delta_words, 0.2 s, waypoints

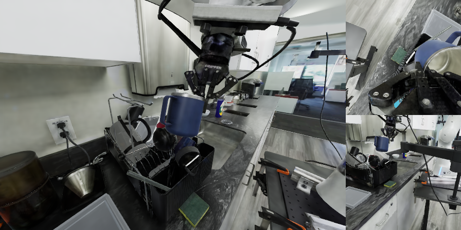R 75 81 276, -22 93 -29, -95 -14 26, 6. Camera 422, 0 34 94, 100 1 0

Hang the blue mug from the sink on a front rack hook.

R left 16 up 10 away 4 tipaway 1 cw 1 tipleft 3 close 6
